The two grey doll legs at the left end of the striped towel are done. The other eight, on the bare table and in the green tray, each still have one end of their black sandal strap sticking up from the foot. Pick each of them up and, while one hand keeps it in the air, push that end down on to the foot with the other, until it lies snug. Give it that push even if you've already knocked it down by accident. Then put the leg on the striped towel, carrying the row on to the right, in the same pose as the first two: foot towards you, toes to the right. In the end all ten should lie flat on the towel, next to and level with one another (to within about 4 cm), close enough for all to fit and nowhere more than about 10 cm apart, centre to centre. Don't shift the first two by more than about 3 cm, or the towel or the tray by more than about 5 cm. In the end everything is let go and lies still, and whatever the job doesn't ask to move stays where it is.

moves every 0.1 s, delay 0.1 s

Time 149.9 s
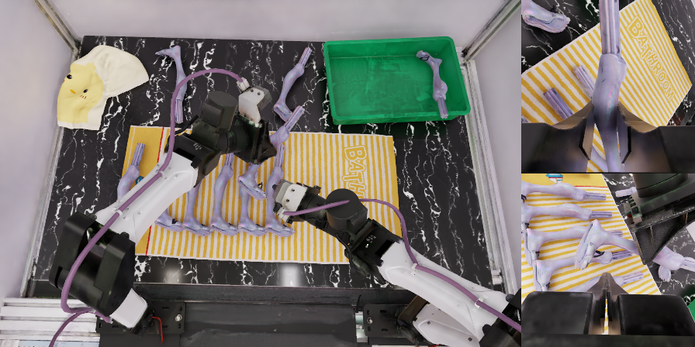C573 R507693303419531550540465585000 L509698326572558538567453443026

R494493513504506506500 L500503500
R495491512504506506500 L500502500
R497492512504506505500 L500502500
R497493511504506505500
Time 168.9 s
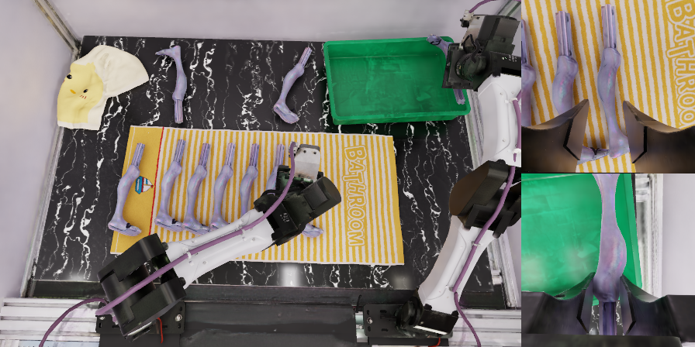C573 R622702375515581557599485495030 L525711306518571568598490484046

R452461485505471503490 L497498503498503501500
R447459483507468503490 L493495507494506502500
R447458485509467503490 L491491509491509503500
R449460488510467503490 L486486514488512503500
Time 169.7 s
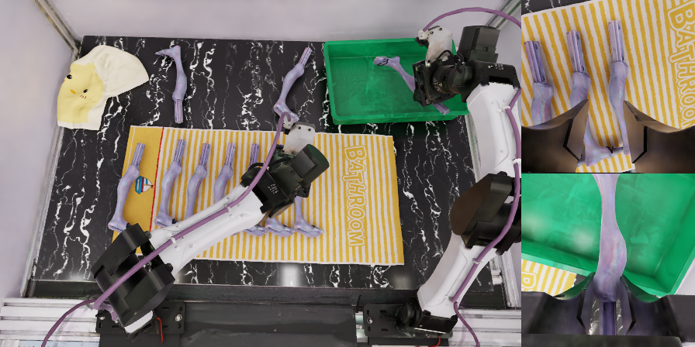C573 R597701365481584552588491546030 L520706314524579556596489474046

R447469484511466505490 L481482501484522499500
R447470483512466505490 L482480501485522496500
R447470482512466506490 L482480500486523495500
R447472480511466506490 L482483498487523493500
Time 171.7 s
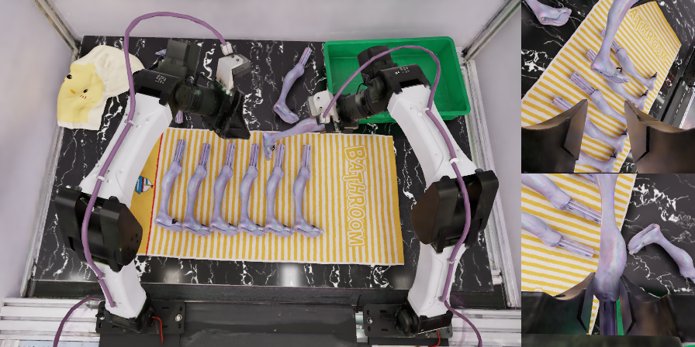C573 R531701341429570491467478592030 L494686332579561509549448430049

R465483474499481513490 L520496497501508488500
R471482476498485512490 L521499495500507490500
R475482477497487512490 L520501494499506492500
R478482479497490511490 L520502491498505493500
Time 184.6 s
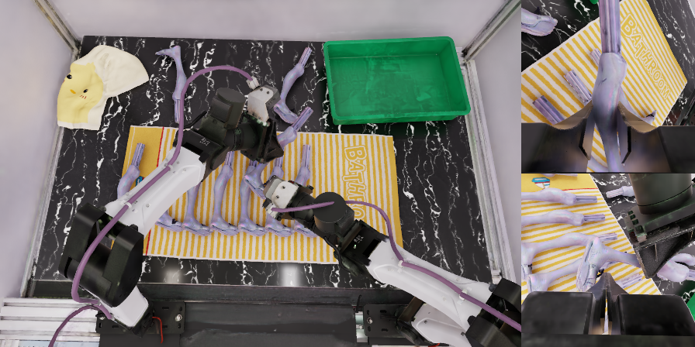C573 R504693305424529558547464580000 L513698326575558532564451441026

R487496499 L500498501
R487495499 L500498501
R489495501 L501498501
R489495501 L501497501
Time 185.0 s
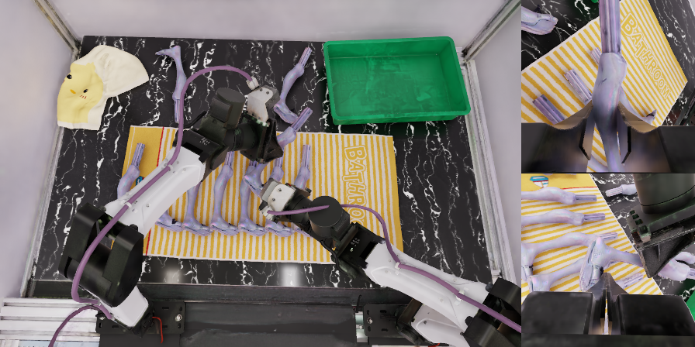C573 R503693305426529560549463579000 L513699326575558532564450441026

R490495501 L501497501
R490495501 L501497501
R490494501 L502497501
R490495501 L501497501
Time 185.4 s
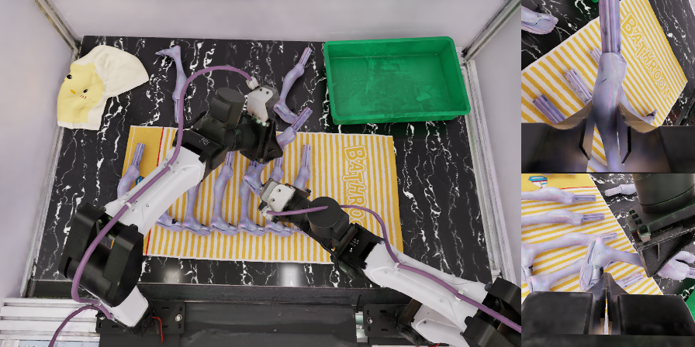C573 R503693305426529560549463579000 L513699326575558532564451441026

R490494501 L502497501
R492494499500497502500 L502497501
R493494498501497502500 L503497500
R494495497501497502500 L503497500
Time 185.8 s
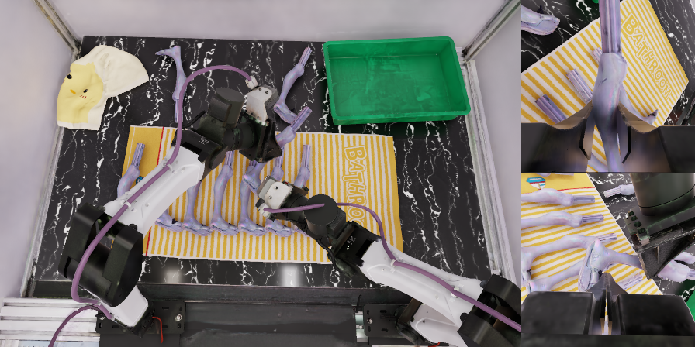C573 R502693306426529561550464579000 L512699326575558532564451441026

R496497497 L502498500
R497498497 L501498501
R497499497 L501498501
R498500497 L501498501
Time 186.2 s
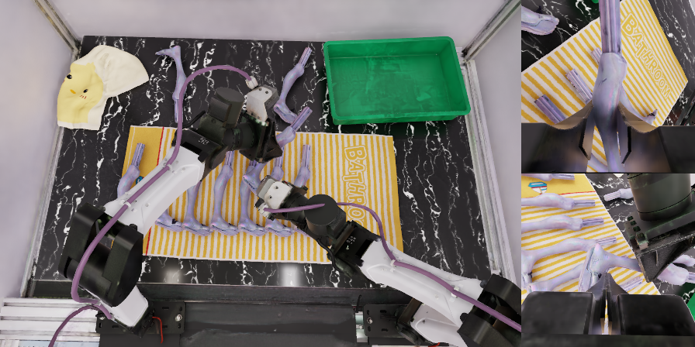C573 R501692306425528560550464579000 L512699326575558532564451441026

R498500497 L501498501
R498500497 L501498502
R499501497 L500498502
R499500498 L500498502
R499501498 L500498502
R499501498 L501498501
R499501498 L500498502
R499501498 L500498502
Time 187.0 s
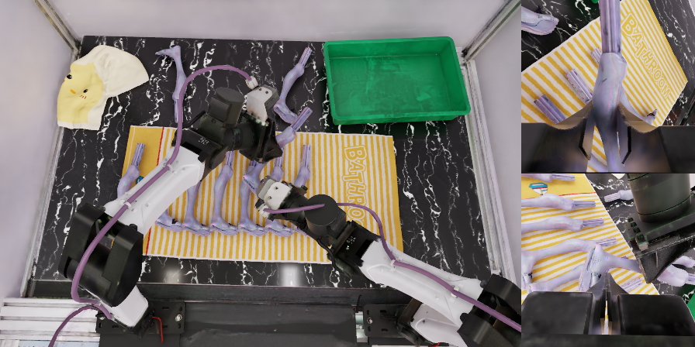C573 R501692306425527560549463579000 L512699326575558532564450441026

R499501498 L500498502
R499501498 L501498501
R505499503 L501498501
R510498506 L500498502
R514497509 L500498502
R516496510 L500499502
R519497509
R521498508500504498500
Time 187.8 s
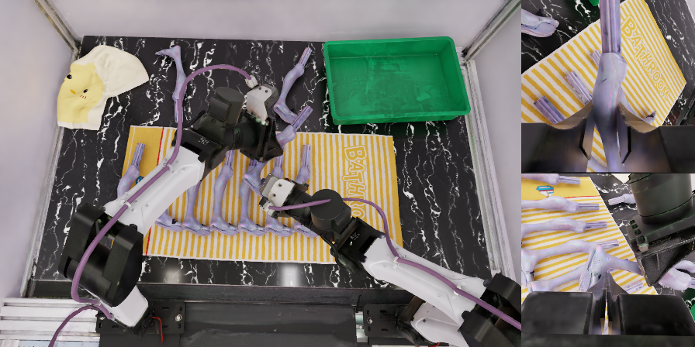C573 R501691306421526555545465582000 L513698327575557533564450441026

R523500508500506498500 L498501499
R526504508499507497500 L498502499
R529509510498509496500 L498502498
R531513510498509495500 L498502498
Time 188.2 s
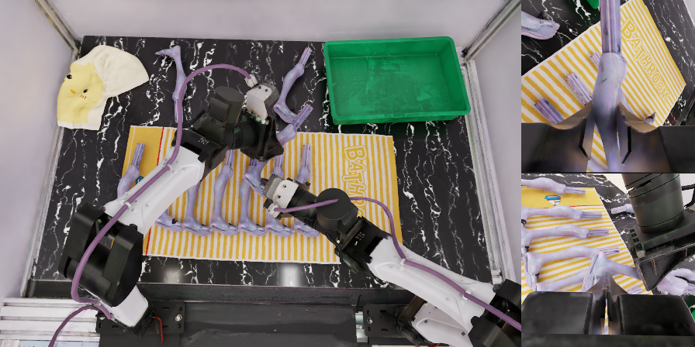C573 R501687304417523551542465584000 L513698327575557533564450441026

R530515512498511494500 L499502497
R529516515498512494500 L499502497
R527515516498513494500 L499502497
R527515516498513494500 L498502498
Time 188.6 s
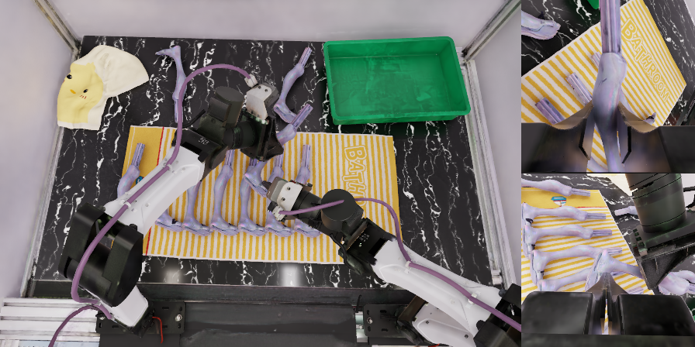C573 R501687303416523549540466585000 L513698327575557534564450441026

R528515517498513494500 L499502498
R528515517498514494500 L499502498
R525513516499513494500 L500501498
R517508512500510495500
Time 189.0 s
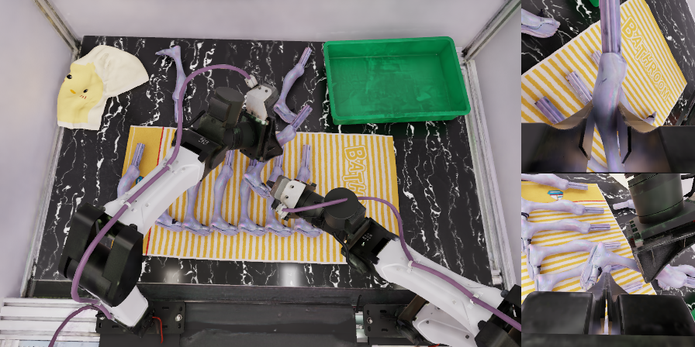C573 R505689305419526552543466584000 L513698327575558533564450441026

R511504510501508497500
R508501508501506498500
R505499506502504499500
R502498503
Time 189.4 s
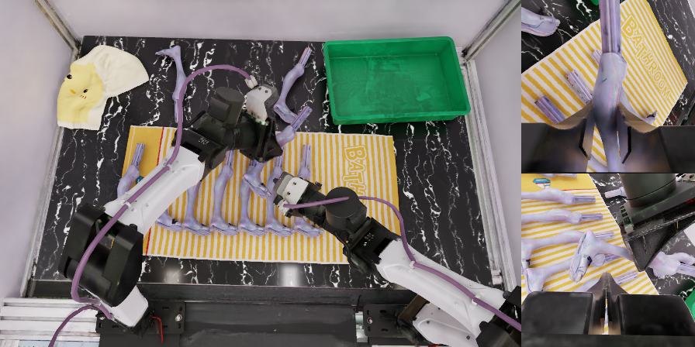C573 R508691307423528557547465581000 L513698326575558533564451441026

R500498501
hold
R498499499
R498498499
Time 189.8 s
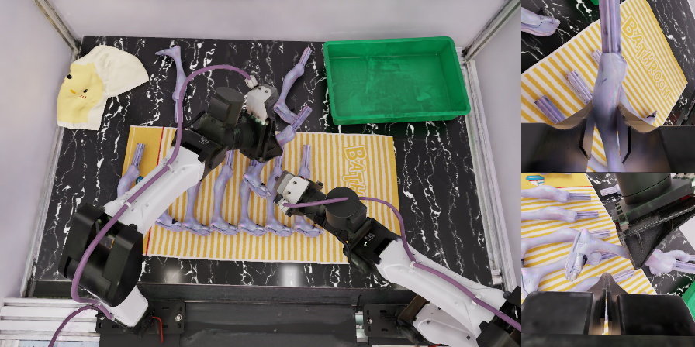C573 R509691307424528558548464580000 L513698327575558533564451441026

R498498499
R498498499
R498498499
R498498499
R498498499
R498498499
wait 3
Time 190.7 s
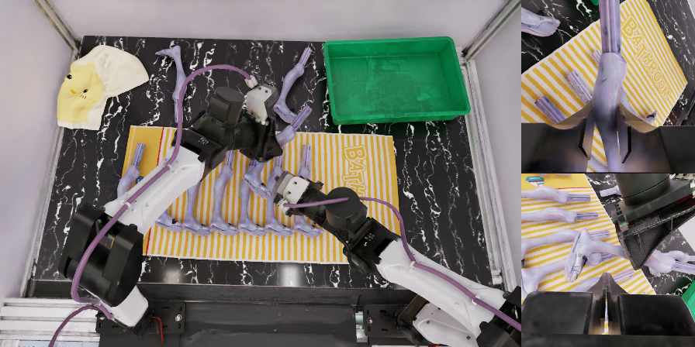C573 R509690307424528558548464580000 L513698327575558533564451441026

R514496496499502500500 L507502498499496504490
R528492491498503499500 L515505495498493507490
R537490487497504498500 L520508493497490510490
R544492491494506496500 L522513490496487512490
R545502494491507494500 L519518491496484513490
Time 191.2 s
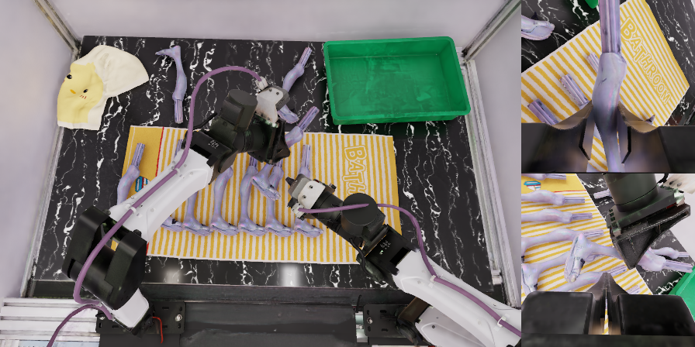C573 R517682305425523562552463577000 L519697324570561536568456442026

R547514496487508491500 L515523493496482514490
R548518497485509491500 L514526494496480515490
R548518497484510491500 L513526494498480515490
R548514498484510492500 L512524494499479515490
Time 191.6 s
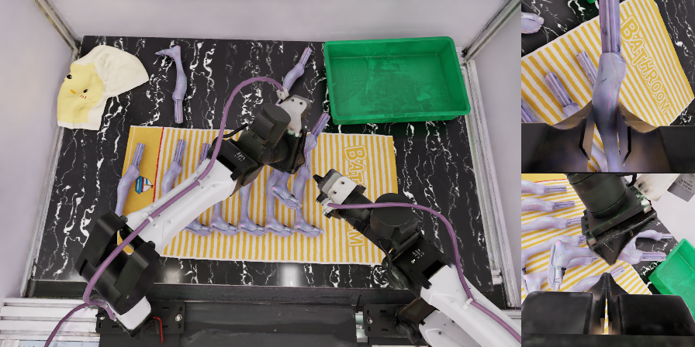C573 R532681306434530569559465573000 L527700321558569544579464450026

R533511497487506494500 L505520497499483511490
R532503498488506495500 L505520498501483511490
R533498499488506497500 L506520497503482511490
R541494501488509497500 L510521495505481512490
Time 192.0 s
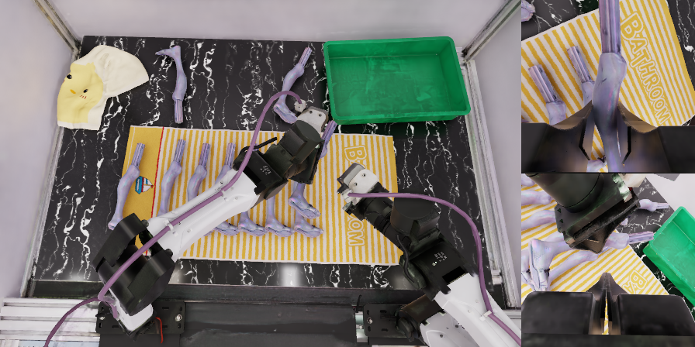C573 R544684306442541571565470570000 L532702318547572551587472459026

R531494500490506498500 L507519495504484510490
R529495497490505499500 L510519492506484510490
R531497496488505499500 L510519494508482510490
R532496497489506500500 L509517496509481510490
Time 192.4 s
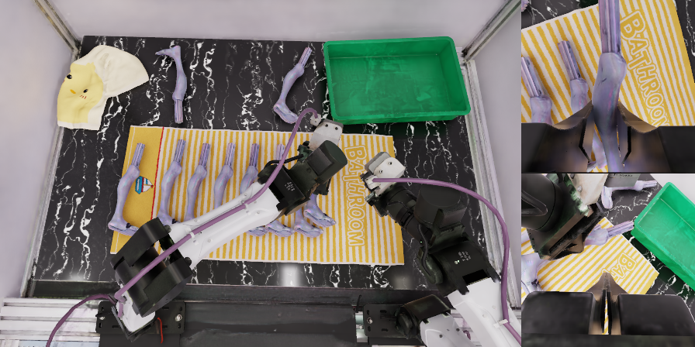C573 R556682307450546573572475565000 L539705314537572559592481465026

R528493497491505500500 L510524493511482510490
R518495495492502501500 L508528491511483509490
R510497494493500501500 L501525496510485508490
R505496496495499501500 L497526502508487506490
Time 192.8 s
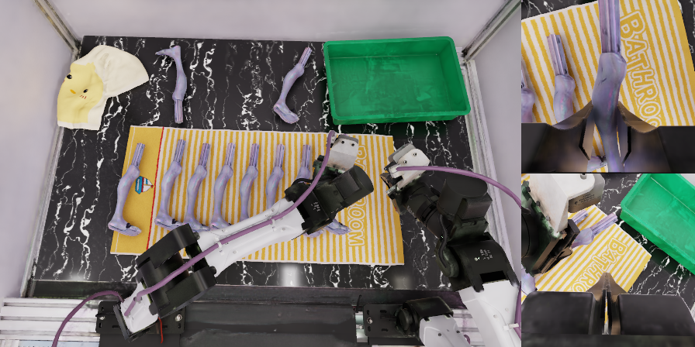C573 R565681307456550574577479560000 L545711308527569567596490472026

R499497496496498500500 L494522507507489503490
R498496497497498500500 L494520509507490501490
R498495499 L494521508506491501490
R498495499 L491521506504492502490
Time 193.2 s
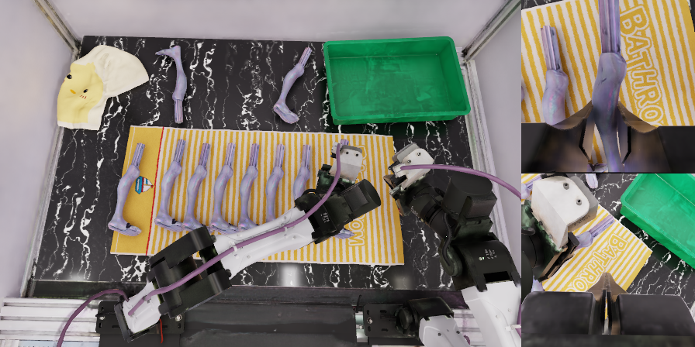C573 R566681306456552573577480561000 L547713309524566571597491476026

R498495500 L488524504503493504490
L487526502502494505490
R500503499 L486528502502494505490
R500503499 L485531501501494505490
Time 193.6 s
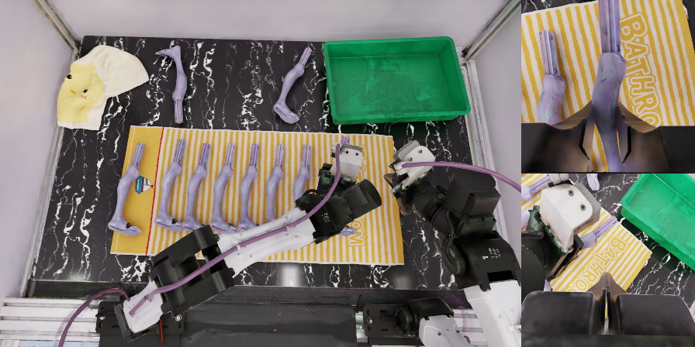C573 R565680306455552572576481562000 L548714310524565573597490477026

L485532500501494505490
L485529500501494505490
L486525501501494505490
L486522501501495505490
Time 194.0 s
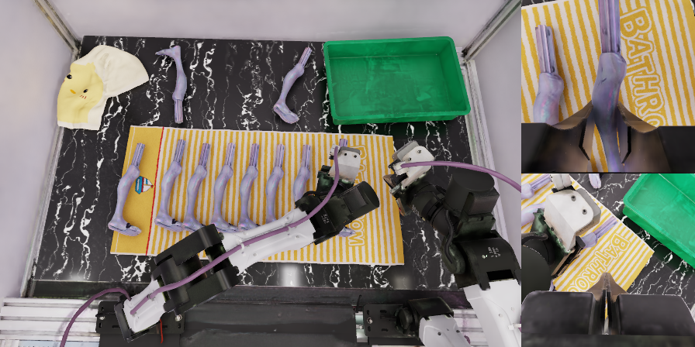C573 R565680306454553572576481562000 L547718310523565572597490477026

L486520501502495505490
L486519501502495505490
L485520501501495505490
L486519500501495505490
